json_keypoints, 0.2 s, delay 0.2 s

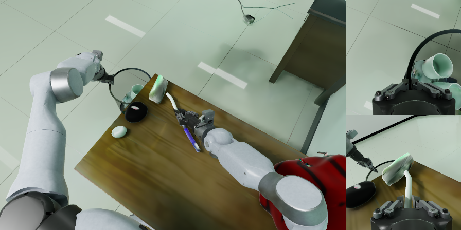R 568 232 42, 33 81 -48, 82 -50 -29, 19. L 567 643 -73, 33 8 -94, 41 -91 7, 5. Camera 132 -36 980, 38 25 -89, 55 -83 0
{"right": {"points": [529.2, 135.0, 100.3, 552.6, 242.1, 47.7, 584.4, 222.5, 36.5]}, "left": {"points": [527.5, 633.3, 39.7, 572.2, 631.4, -72.3, 561.8, 654.3, -74.0]}}

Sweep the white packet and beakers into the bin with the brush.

{"right": {"points": [540.6, 117.5, 87.0, 570.4, 222.0, 35.1, 586.7, 212.3, 28.9]}, "left": {"points": [527.3, 633.5, 39.7, 571.1, 633.8, -72.5, 562.9, 652.0, -73.9]}}
